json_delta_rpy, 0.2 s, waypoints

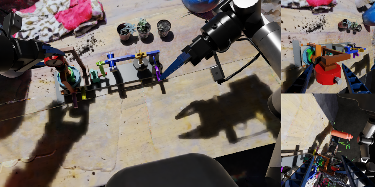R 384 -129 214, -36 85 -39, -34 28 90, 65. L 502 180 214, 26 -49 -83, 1 -86 51, 68. Camera 144 -7 841, 30 -6 -95, -21 -98 0

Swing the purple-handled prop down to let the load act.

{"right": {"position": {"x": 5.5, "y": 1.2, "z": 0.7}, "rotation": {"roll": -8.7, "pitch": -22.6, "yaw": 11.9}, "grip": 0.66}, "left": {"position": {"x": -17.3, "y": 32.4, "z": 54.1}, "rotation": {"roll": -0.2, "pitch": 0.4, "yaw": -0.6}}}
